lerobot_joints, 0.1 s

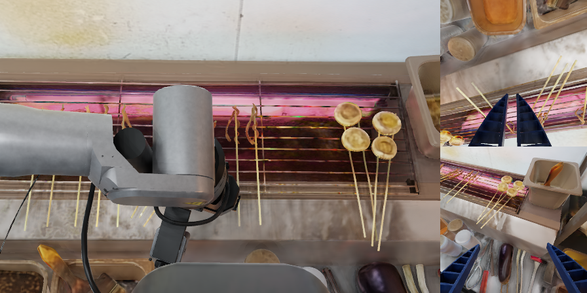R joints 62 -49 -69 -129 56 -57 43, 243 -411 290, 74 33 -59, 40 -92 -1, 102. L joints -113 44 -86 -106 -85 -72 20, 363 -3 216, 20 -5 -98, 29 96 1, 12. Camera 16 -4 1043, 47 -4 -88, -1 -100 4
{"right_j1.pos": 61.7, "right_j2.pos": -48.7, "right_j3.pos": -68.7, "right_j4.pos": -129.2, "right_j5.pos": 55.6, "right_j6.pos": -57.5, "right_j7.pos": 42.7, "right_grip.pos": 100, "left_j1.pos": -113.1, "left_j2.pos": 44.1, "left_j3.pos": -86.4, "left_j4.pos": -105.5, "left_j5.pos": -84.6, "left_j6.pos": -71.9, "left_j7.pos": 19.9, "left_grip.pos": 12}

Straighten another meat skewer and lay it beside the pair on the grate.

{"right_j1.pos": 61.7, "right_j2.pos": -48.7, "right_j3.pos": -68.7, "right_j4.pos": -129.2, "right_j5.pos": 55.6, "right_j6.pos": -57.5, "right_j7.pos": 42.7, "right_grip.pos": 100, "left_j1.pos": -108.6, "left_j2.pos": 55.6, "left_j3.pos": -86.4, "left_j4.pos": -112.6, "left_j5.pos": -85.5, "left_j6.pos": -68.7, "left_j7.pos": 35.4, "left_grip.pos": 12}
